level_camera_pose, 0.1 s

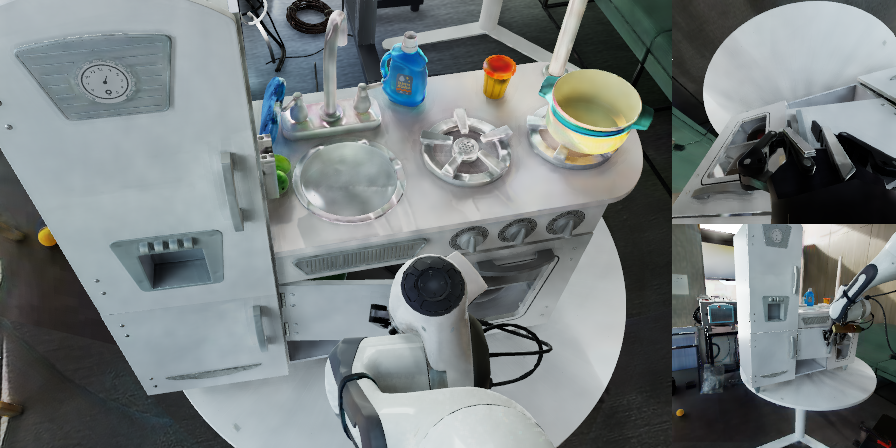R 116 934 485, 5 94 34, -99 -1 16, 41. Camera 1200, 0 81 59, 100 1 0
R529733371505594534401499516041

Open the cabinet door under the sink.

R529733371505594534401499516036
